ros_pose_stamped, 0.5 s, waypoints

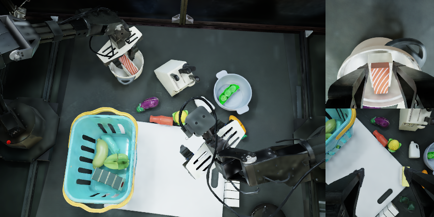R -36 -45 240, 42 41 -81, 71 -71 0, 63. L 251 179 32, -3 -2 -100, 71 -70 -1, 36. Camera -187 23 980, 29 2 -96, 7 -100 0
right_pose: {position: {x: -0.0356, y: -0.0455, z: 0.2398}, orientation: {x: -0.879, y: -0.364, z: -0.285, w: 0.115}}
right_gripper: {position: 0.0625}
left_pose: {position: {x: 0.2508, y: 0.1794, z: 0.0316}, orientation: {x: 0.922, y: 0.387, z: -0.018, w: 0.001}}
left_gripper: {position: 0.0358}

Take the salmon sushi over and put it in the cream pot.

right_pose: {position: {x: -0.0357, y: -0.0453, z: 0.2398}, orientation: {x: -0.879, y: -0.364, z: -0.285, w: 0.115}}
right_gripper: {position: 0.0635}
left_pose: {position: {x: 0.2510, y: 0.1793, z: 0.0341}, orientation: {x: 0.922, y: 0.387, z: -0.018, w: 0.001}}
left_gripper: {position: 0.0508}
